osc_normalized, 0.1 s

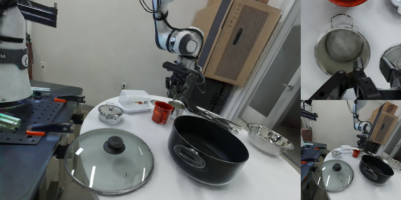R 633 196 92, -2 1 -100, -63 78 2, 30. Camera 274 -510 335, 31 88 -35, 94 -22 27

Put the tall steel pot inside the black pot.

[0.002, 0.000, 0.001, -0.004, -0.001, 0.002, 0.27]
